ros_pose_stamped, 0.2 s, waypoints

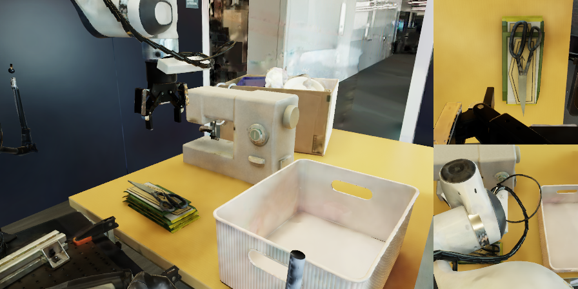R 513 135 255, 0 1 -100, -100 -9 0, 88. Camera 73 -566 493, 63 70 -33, 75 -66 0
pose: {position: {x: 0.5129, y: 0.1347, z: 0.2549}, orientation: {x: -0.739, y: 0.674, z: 0.003, w: 0.001}}
gripper: {position: 0.0883}

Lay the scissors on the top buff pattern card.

pose: {position: {x: 0.5117, y: 0.1328, z: 0.2558}, orientation: {x: -0.739, y: 0.673, z: 0.000, w: -0.001}}
gripper: {position: 0.0879}
